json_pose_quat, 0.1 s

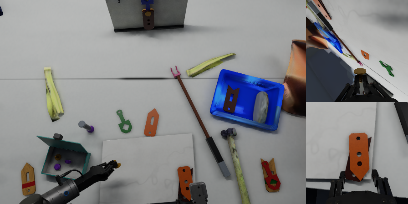R 364 -100 72, 50 8 -86, 16 -99 0, 56. L 467 158 113, 51 -70 -50, 22 67 -71, 7. Camera 451 8 864, 30 3 -95, 2 -100 -2
{"right": {"position": [0.364, -0.100, 0.072], "rotation": [0.022, -0.962, -0.076, -0.260], "gripper": 0.056}, "left": {"position": [0.467, 0.158, 0.113], "rotation": [0.290, -0.008, 0.866, -0.407], "gripper": 0.007}}

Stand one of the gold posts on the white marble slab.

{"right": {"position": [0.363, -0.100, 0.070], "rotation": [0.022, -0.963, -0.076, -0.259]}, "left": {"position": [0.466, 0.134, 0.097], "rotation": [0.307, 0.180, 0.874, -0.332], "gripper": 0.000}}
